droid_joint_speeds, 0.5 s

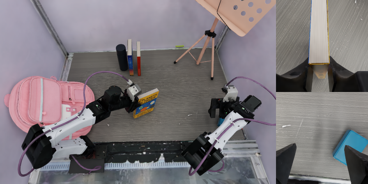R joints -53 48 39 -53 -36 -46, 172 -397 134, 69 6 -72, 6 -100 -2, 85. L joints -47 64 39 -2 14 5, 212 22 179, 42 -80 -44, -88 -48 3, 20. Camera -188 6 964, 51 2 -86, -2 -100 -4

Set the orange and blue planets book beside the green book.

[-0.44, -0.04, -0.20, 0.22, 0.17, 0.17, 0.00, -0.15, 0.48, 0.39, 0.04, -0.76, -0.28, 1.00]
